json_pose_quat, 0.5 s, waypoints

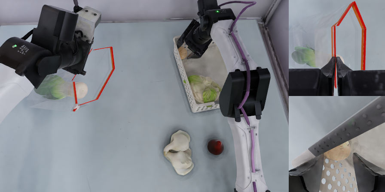R 568 -199 44, 37 19 -91, -52 -77 -37, 50. L 391 129 247, 66 -18 -73, -41 -90 -15, 1. Camera -8 -25 809, 45 -2 -89, -4 -100 0
{"right": {"position": [0.568, -0.199, 0.044], "rotation": [0.153, -0.928, 0.306, -0.147], "gripper": 0.050}, "left": {"position": [0.391, 0.129, 0.247], "rotation": [0.011, 0.901, -0.224, 0.371], "gripper": 0.001}}

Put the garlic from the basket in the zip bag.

{"right": {"position": [0.572, -0.195, 0.029], "rotation": [0.152, -0.927, 0.310, -0.145], "gripper": 0.046}, "left": {"rotation": [0.010, 0.902, -0.224, 0.370], "gripper": 0.000}}
